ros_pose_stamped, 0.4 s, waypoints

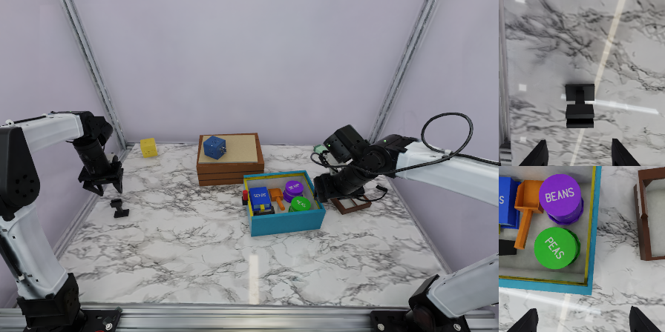R 283 -229 164, 41 13 -90, 21 -98 -4, 70. L 341 425 110, 1 1 -100, 21 -98 0, 53. Camera -180 1 658, 76 -1 -64, 0 -100 1
right_pose: {position: {x: 0.2829, y: -0.2285, z: 0.1637}, orientation: {x: -0.970, y: -0.098, z: -0.217, w: 0.043}}
right_gripper: {position: 0.0698}
left_pose: {position: {x: 0.3411, y: 0.4252, z: 0.1102}, orientation: {x: -0.994, y: -0.108, z: -0.006, w: 0.002}}
left_gripper: {position: 0.0526}

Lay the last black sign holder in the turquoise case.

right_pose: {position: {x: 0.2830, y: -0.2285, z: 0.1638}, orientation: {x: -0.970, y: -0.098, z: -0.217, w: 0.042}}
right_gripper: {position: 0.0690}
left_pose: {position: {x: 0.3368, y: 0.4250, z: 0.0592}, orientation: {x: -0.991, y: -0.109, z: 0.083, w: -0.008}}
left_gripper: {position: 0.0536}
